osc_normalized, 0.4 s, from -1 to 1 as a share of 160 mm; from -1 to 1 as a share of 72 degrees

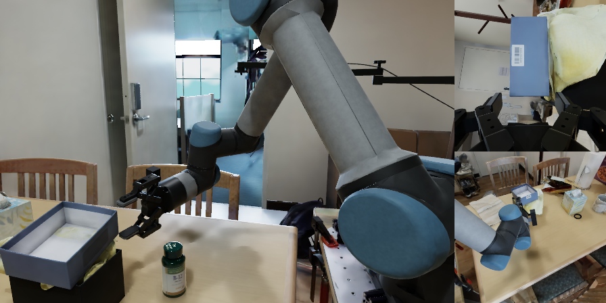R 573 -27 160, 39 92 -9, 9 -14 -99, 70. Camera 253 522 443, 18 -96 -22, -98 -19 1

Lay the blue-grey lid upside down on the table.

[0.011, 0.029, -0.002, 0.000, 0.000, 0.000, -0.64]
